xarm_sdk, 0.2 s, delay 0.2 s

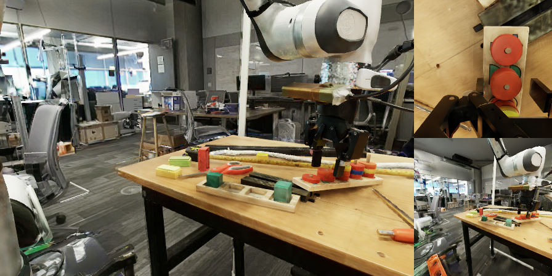R 582 -80 51, -7 6 -100, 34 94 3, 52. Camera 61 -302 233, 63 75 -21, 76 -65 -3
arm.set_servo_cartesian([581.7, -80.4, 50.8, 178.3, -4.9, 160.1])
arm.set_gripper_position(561)

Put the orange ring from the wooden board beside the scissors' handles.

arm.set_servo_cartesian([581.3, -80.3, 50.4, 178.3, -4.9, 160.1])
arm.set_gripper_position(94)
